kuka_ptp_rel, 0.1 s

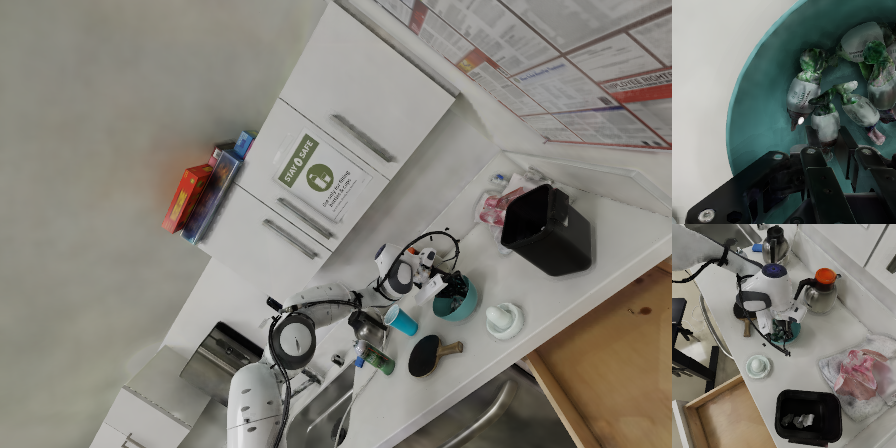R joints 9 52 -12 -81 5 140 -16, 763 -28 23, 14 -10 -98, -21 97 -13, 18. Camera 108 -664 597, 66 75 -7, 40 -43 -81

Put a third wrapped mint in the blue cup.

PTP_REL {A1 0.06, A2 -0.62, A3 -0.07, A4 -0.24, A5 -0.06, A6 -0.38, A7 -0.02}
GRIP(0.0)
